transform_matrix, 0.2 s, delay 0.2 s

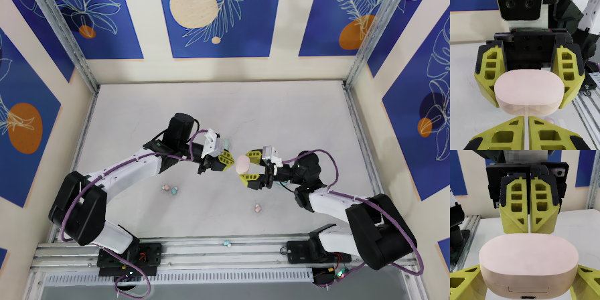R 215 -65 201, 17 98 0, 98 -17 -2, 58. L 223 -25 217, -16 -94 -30, -99 16 2, 0. Camera -179 -9 961, 52 0 -86, -2 -100 -1
right matrix: 0.019 0.984 0.174 0.215 -0.006 -0.174 0.985 -0.065 1.000 -0.020 0.002 0.201; gripper: 0.058
left matrix: -0.025 -0.987 -0.156 0.223 -0.301 0.156 -0.941 -0.025 0.953 0.023 -0.301 0.217; gripper: 0.000

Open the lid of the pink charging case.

right matrix: 0.020 0.984 0.175 0.215 -0.006 -0.175 0.985 -0.065 1.000 -0.020 0.002 0.201; gripper: 0.018
left matrix: -0.034 -0.987 -0.159 0.222 -0.294 0.162 -0.942 -0.024 0.955 0.015 -0.295 0.221
